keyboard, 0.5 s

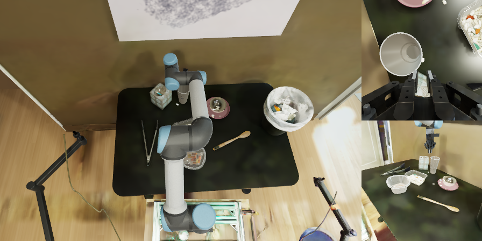R 3 1260 868, 14 99 4, -22 7 -97, 16. Camera 1496, 2 89 45, 100 -2 0

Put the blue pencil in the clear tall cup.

> a104 f25 w33 k2 q1 l2 x1
